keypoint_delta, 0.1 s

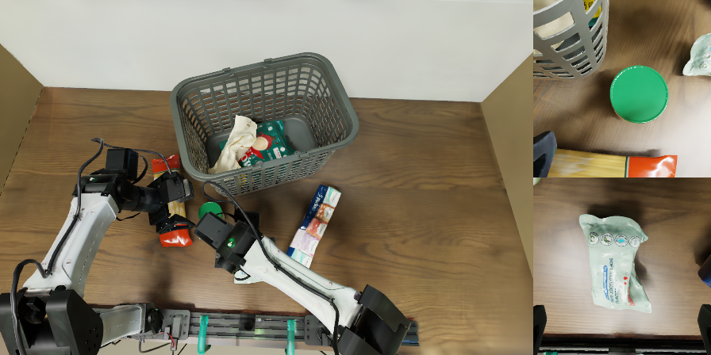R -44 767 103, 2 100 9, 100 -2 -1, 97. L -206 741 223, 60 79 15, 28 -4 -96, 100. Camera 893, 0 93 38, 100 0 0

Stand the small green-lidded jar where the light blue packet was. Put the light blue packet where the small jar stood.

R500499500502498501493500500 L503505493507495495513491506
